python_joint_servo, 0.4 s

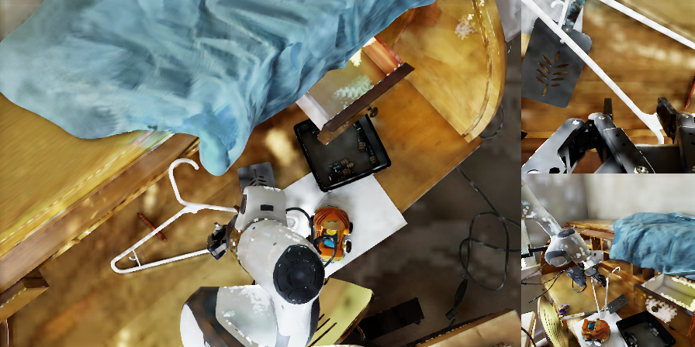R joints 30 13 -1 -143 49 183 -40, 523 202 129, 41 18 -89, -35 94 3, 41. Camera 401 183 968, 21 -8 -97, -36 -93 0
arm.servo_j([0.529, 0.222, -0.023, -2.490, 0.862, 3.196, -0.699])
arm.gripper.move(0.041)

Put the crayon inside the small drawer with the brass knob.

arm.servo_j([0.842, 0.335, -0.238, -2.419, 0.785, 3.217, -0.482])
